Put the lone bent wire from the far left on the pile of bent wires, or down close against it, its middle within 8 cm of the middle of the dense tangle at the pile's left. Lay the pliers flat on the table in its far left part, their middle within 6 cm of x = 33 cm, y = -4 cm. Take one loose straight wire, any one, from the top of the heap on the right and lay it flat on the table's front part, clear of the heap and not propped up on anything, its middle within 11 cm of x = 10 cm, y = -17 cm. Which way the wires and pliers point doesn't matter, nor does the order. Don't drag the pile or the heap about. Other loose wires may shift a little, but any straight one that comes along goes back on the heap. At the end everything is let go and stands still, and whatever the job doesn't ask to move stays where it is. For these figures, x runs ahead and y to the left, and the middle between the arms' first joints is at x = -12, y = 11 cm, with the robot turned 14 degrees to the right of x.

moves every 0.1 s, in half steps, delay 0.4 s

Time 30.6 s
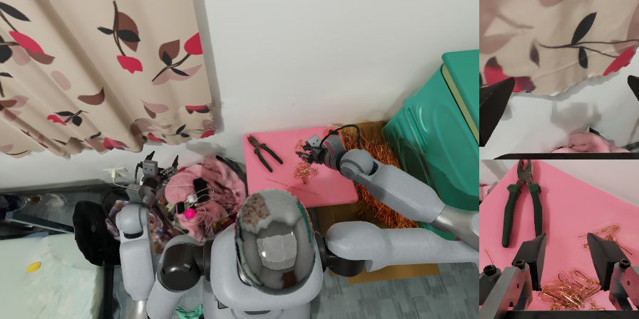C568 R556759364459575552579501561039e650684262 L420744355519529594598496481099e421752201

R504496504
R504498504
R504498504
R504498502
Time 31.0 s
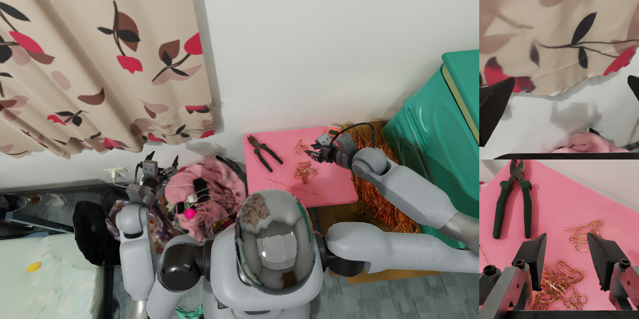C568 R563756364459575552579500562039e649679256 L420744355519529594598496481099e421752201

hold
hold
hold
hold
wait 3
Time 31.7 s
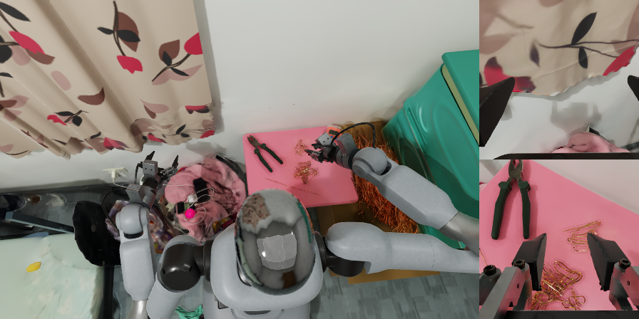C568 R563756364459574553579500562039e649679256 L420744355519529594598496481099e421752201

hold
hold
hold
hold
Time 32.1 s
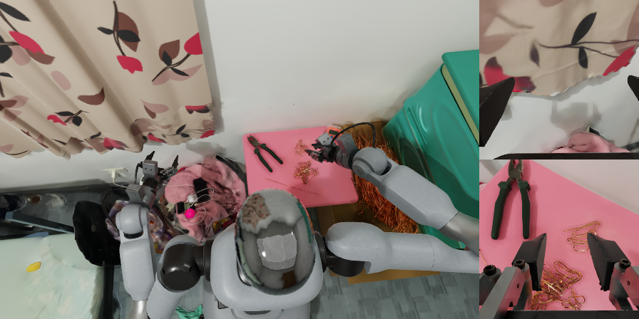C568 R563756364459574553579499562039e649679256 L420744355519529594598496481099e421752201

hold
hold
hold
hold
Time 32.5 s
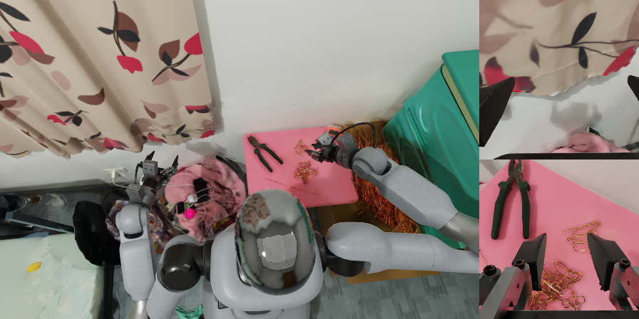C568 R563756364459574553579499562039e649679256 L420744355519529594598496481099e421752201

done
